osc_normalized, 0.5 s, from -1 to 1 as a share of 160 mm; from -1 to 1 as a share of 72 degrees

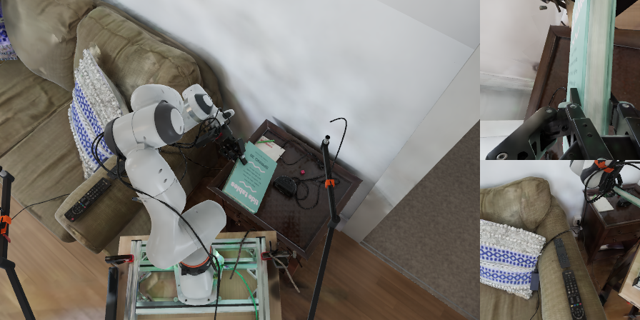R 355 -166 185, -66 -55 -50, 11 59 -80, 28. Camera -345 -155 1596, 45 0 -89, -2 -100 -1

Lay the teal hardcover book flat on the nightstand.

[-0.030, -0.032, -0.156, 0.010, 0.004, -0.026, 0.99]
